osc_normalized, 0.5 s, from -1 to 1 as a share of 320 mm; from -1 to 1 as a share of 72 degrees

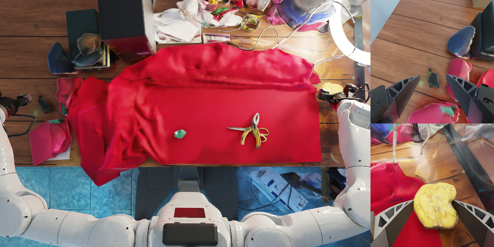R 467 -614 80, 49 -15 -86, -28 -96 1, 77. L 427 690 167, 41 13 -90, 31 -95 0, 70. Camera 302 5 1123, 3 1 -100, 1 -100 -1

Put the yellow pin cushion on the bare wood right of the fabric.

[-0.023, -0.141, -0.154, 0.011, 0.018, -0.322, 0.16, 0.000, 0.000, 0.000, 0.000, 0.000, 0.000, -0.57]
